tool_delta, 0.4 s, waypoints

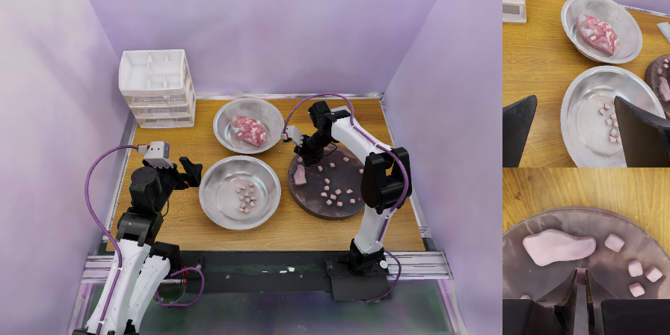R 203 873 523, -41 91 3, 21 6 98, 9. L -195 717 417, 24 25 94, 94 -30 -16, 86. Camera 965, 0 87 50, 100 0 0

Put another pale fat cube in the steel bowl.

R609418513494504501491 L500500500500500500500
